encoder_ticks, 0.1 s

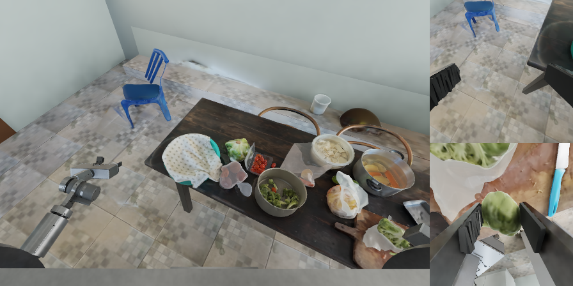R joints 75 -75 -16 -96 15 99 -3, 231 -778 123, 1 0 -100, -75 -66 -1, 39. L joints 83 81 -92 -81 12 43 -18, 636 527 164, 74 -1 -67, -3 -100 -1, 96. Torso joints 292. Base. Camera 65 -1 1028, 63 0 -77, 0 -100 0
2899,1193,1861,961,2219,3173,2015,39,2994,2964,997,1128,2183,2541,1847,96,292,0,0,2048

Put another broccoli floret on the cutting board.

2883,1211,1893,1043,2234,3113,1970,38,2994,2964,997,1128,2183,2541,1847,96,292,0,0,2047
